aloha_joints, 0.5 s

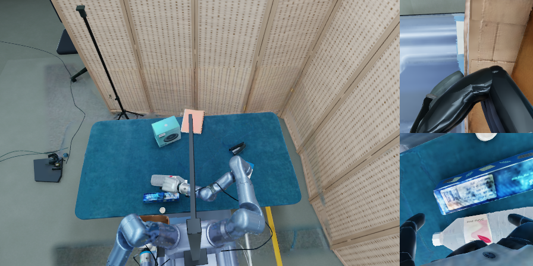R joints 79 -98 17 -107 -22 48 -87, 281 115 77, 14 -5 -99, 30 95 0, 105, tips 10 68 137, 5 159 139, -8 82 87, -26 81 81, -40 82 67. L joints 40 -107 14 -75 106 88 60, 32 258 -34, 2 -12 -99, 100 2 2, 3, tips 11 104 97, 31 109 128, 33 87 88, 41 86 64, 54 83 52. Camera -186 -7 1378, 55 -4 -84, -5 -100 1
[0.691, -1.864, 0.248, -1.310, 1.858, 1.544, 1.041, 0.03, 0.011, 0.104, 0.097, 0.031, 0.109, 0.128, 0.033, 0.087, 0.088, 0.041, 0.086, 0.064, 0.054, 0.083, 0.052, 1.374, -1.716, 0.300, -1.864, -0.379, 0.839, -1.525, 1.00, 0.010, 0.068, 0.137, 0.005, 0.159, 0.139, -0.008, 0.082, 0.087, -0.026, 0.081, 0.081, -0.040, 0.082, 0.067]

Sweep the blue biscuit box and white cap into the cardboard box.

[0.691, -1.864, 0.248, -1.311, 1.859, 1.543, 1.041, 0.00, 0.011, 0.104, 0.097, 0.031, 0.109, 0.128, 0.033, 0.087, 0.088, 0.041, 0.086, 0.064, 0.054, 0.083, 0.052, 1.320, -1.806, 0.263, -1.746, -0.481, 0.799, -1.493, 1.00, 0.010, 0.068, 0.137, 0.005, 0.159, 0.139, -0.008, 0.082, 0.087, -0.026, 0.081, 0.081, -0.040, 0.082, 0.067]
